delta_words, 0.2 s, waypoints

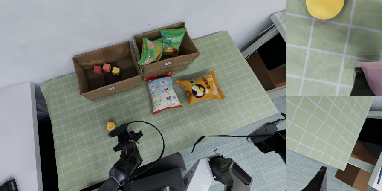R 468 508 24, 36 71 60, 43 -70 58, 100. L -81 718 -17, -19 94 29, 86 2 51, 33. Camera 763, 0 97 26, 100 0 0

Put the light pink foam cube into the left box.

R right 0 tipaway 0 open 1 L right 1 up 36 ccw 1 close 6
